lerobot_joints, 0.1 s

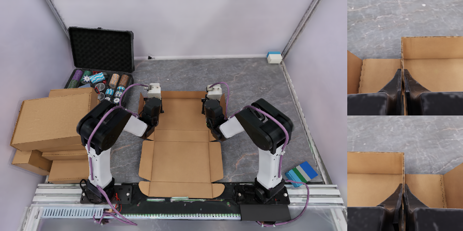R joints 33 115 41 55 32 10, 428 -127 41, 96 0 -28, 0 -100 1, 1. L joints -32 115 43 51 -30 -10, 434 126 40, 95 -1 -31, -1 -100 0, 1. Camera -110 12 852, 49 3 -87, 1 -100 -3
{"right_j1.pos": 32.6, "right_j2.pos": 115.5, "right_j3.pos": 41.4, "right_j4.pos": 55.0, "right_j5.pos": 31.8, "right_j6.pos": 9.5, "right_grip.pos": 1, "left_j1.pos": -32.3, "left_j2.pos": 115.1, "left_j3.pos": 43.3, "left_j4.pos": 51.4, "left_j5.pos": -30.1, "left_j6.pos": -10.0, "left_grip.pos": 1}

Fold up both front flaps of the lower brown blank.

{"right_j1.pos": 32.4, "right_j2.pos": 115.5, "right_j3.pos": 41.6, "right_j4.pos": 55.3, "right_j5.pos": 32.3, "right_j6.pos": 9.3, "right_grip.pos": 0, "left_j1.pos": -32.3, "left_j2.pos": 115.3, "left_j3.pos": 43.2, "left_j4.pos": 52.5, "left_j5.pos": -31.0, "left_j6.pos": -9.2, "left_grip.pos": 0}
